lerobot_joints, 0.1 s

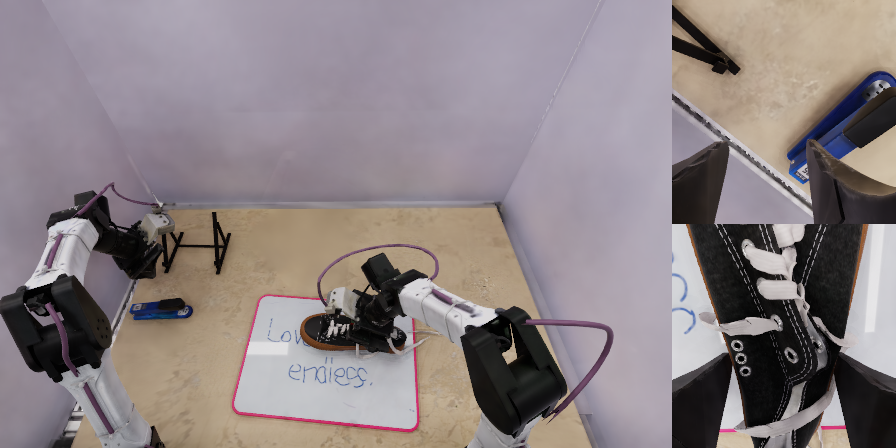R joints 28 102 65 -38 -20 -52, 292 -115 49, 4 40 -91, 99 -13 -1, 71. L joints 22 122 109 -62 23 68, 439 450 122, 36 -27 -89, -73 -68 -9, 55. Camera -60 -42 876, 65 1 -76, 1 -100 -1
{"right_j1.pos": 27.9, "right_j2.pos": 101.9, "right_j3.pos": 64.9, "right_j4.pos": -38.2, "right_j5.pos": -19.5, "right_j6.pos": -52.3, "right_grip.pos": 80, "left_j1.pos": 22.4, "left_j2.pos": 121.8, "left_j3.pos": 109.2, "left_j4.pos": -62.4, "left_j5.pos": 22.8, "left_j6.pos": 67.7, "left_grip.pos": 62}

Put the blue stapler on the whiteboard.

{"right_j1.pos": 28.4, "right_j2.pos": 102.9, "right_j3.pos": 65.5, "right_j4.pos": -37.4, "right_j5.pos": -17.5, "right_j6.pos": -51.1, "right_grip.pos": 33, "left_j1.pos": 22.2, "left_j2.pos": 120.3, "left_j3.pos": 109.7, "left_j4.pos": -73.5, "left_j5.pos": 21.8, "left_j6.pos": 85.2, "left_grip.pos": 62}
